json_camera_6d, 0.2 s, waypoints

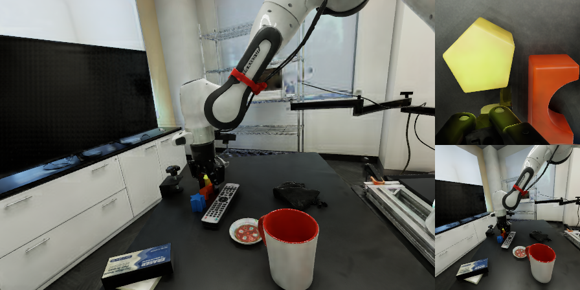R -27 147 690, 13 95 29, 75 10 -65, 57. Camera 357, -12 -95 -29
{"arm": {"position": [-0.027, 0.147, 0.690], "rotation": [0.644, -0.308, 0.700, 0.753, 0.098, -0.650], "gripper": 0.057}}

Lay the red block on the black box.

{"arm": {"position": [-0.031, 0.151, 0.693], "rotation": [0.652, -0.300, 0.697, 0.748, 0.102, -0.656], "gripper": 0.058}}
